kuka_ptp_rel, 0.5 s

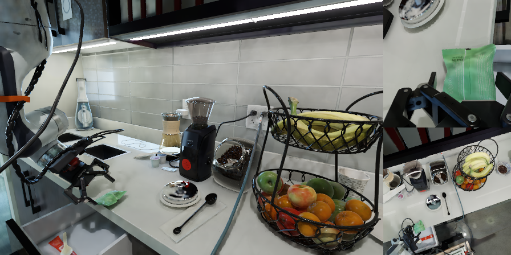R joints 10 12 21 -156 -86 128 21, 363 61 34, 45 -59 -67, -88 -16 -44, 88. Camera 13 -479 402, 84 49 -22, 51 -86 3

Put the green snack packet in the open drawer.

PTP_REL {A1 -0.72, A2 2.59, A3 -1.40, A4 1.20, A5 -3.34, A6 -0.18, A7 1.68}
